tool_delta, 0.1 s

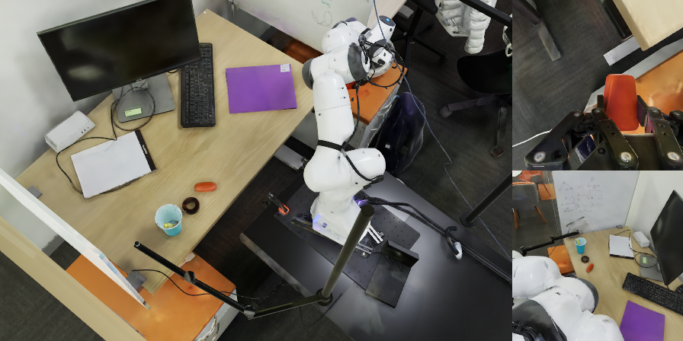R 422 1726 1329, -23 97 -13, -35 4 93, 41. Camera 1733, 0 89 46, 100 0 0

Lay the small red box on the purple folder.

R603502466506506476460
